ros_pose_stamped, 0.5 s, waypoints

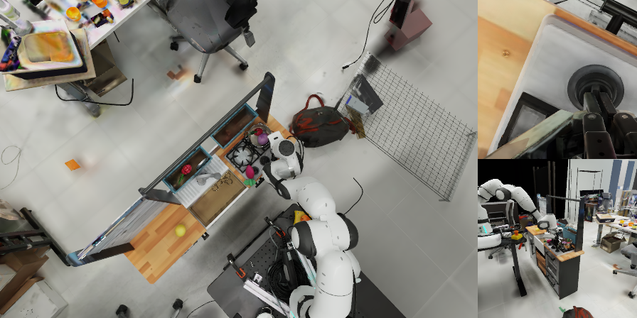R 615 -407 44, 14 -12 -98, -48 86 -17, 7. Camera 509 -46 1499, 14 -12 -98, -66 -75 0
pose: {position: {x: 0.6150, y: -0.4068, z: 0.0443}, orientation: {x: -0.253, y: 0.963, z: -0.075, w: 0.053}}
gripper: {position: 0.0074}

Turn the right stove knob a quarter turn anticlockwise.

pose: {position: {x: 0.6144, y: -0.4063, z: 0.0443}, orientation: {x: -0.313, y: 0.946, z: -0.075, w: 0.048}}
gripper: {position: 0.0216}
